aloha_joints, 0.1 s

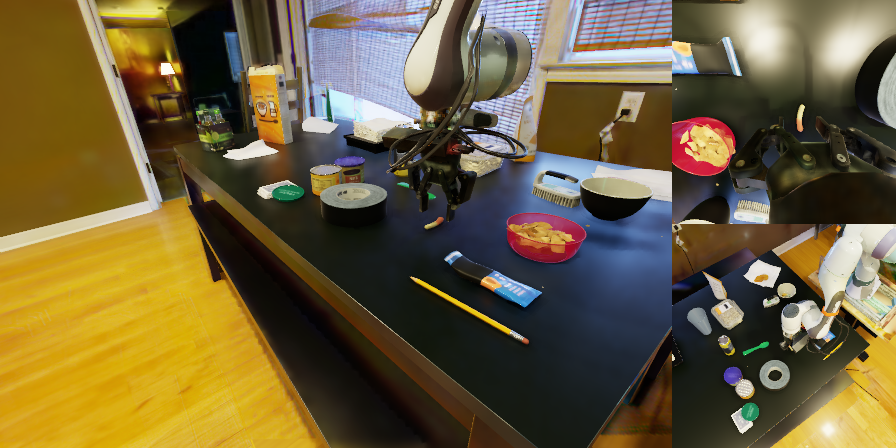R joints 14 33 -14 -128 21 159 73, 526 -13 36, -2 1 -100, 100 1 -2, 60. Camera 170 513 330, 71 -53 -45, -62 -78 -7
[0.249, 0.571, -0.237, -2.232, 0.368, 2.767, 1.273, 0.68]

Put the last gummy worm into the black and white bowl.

[0.242, 0.624, -0.225, -2.209, 0.382, 2.809, 1.280, 0.68]
